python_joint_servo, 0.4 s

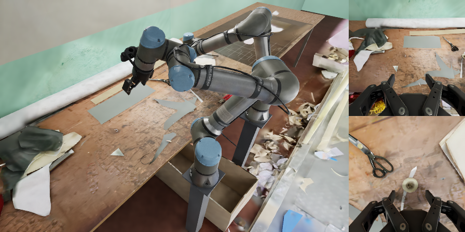R joints -77 -113 -100 -58 91 27, 602 -291 75, -1 0 -100, -25 -97 0, 87. L joints -45 -55 -110 -84 73 40, 375 375 413, 46 1 -89, 2 -100 0, 88. Camera -257 819 962, 48 -54 -69, -75 -67 0
right.servo_j([-1.336, -1.968, -1.753, -1.011, 1.594, 0.476])
right.gripper.move(0.087)
left.servo_j([-0.785, -0.959, -1.926, -1.475, 1.273, 0.706])
left.gripper.move(0.088)

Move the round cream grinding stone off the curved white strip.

right.servo_j([-1.337, -2.026, -1.807, -0.896, 1.595, 0.478])
right.gripper.move(0.088)
